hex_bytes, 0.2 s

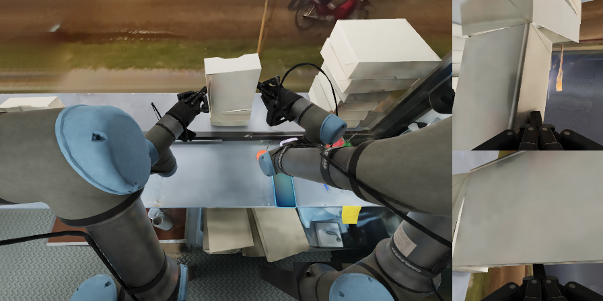R 110 483 546, -60 15 78, -2 -98 17, 0. L -80 483 520, 49 6 87, -87 4 49, 0. Camera 737, -1 87 49, 100 1 0

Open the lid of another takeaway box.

800800800800800800FEB8008037F98007F0809FEB
